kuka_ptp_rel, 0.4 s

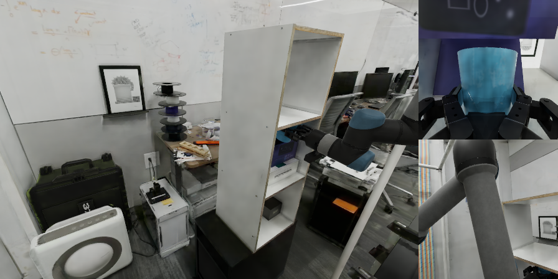R joints -224 -34 115 -89 43 6, 649 -184 -52, 99 6 10, -6 100 0, 63. Camera 171 509 217, 77 -49 -40, -52 -85 3

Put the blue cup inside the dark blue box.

PTP_REL {A1 1.72, A2 0.55, A3 -2.73, A4 2.50, A5 1.70, A6 -0.36}
GRIP(22.9)
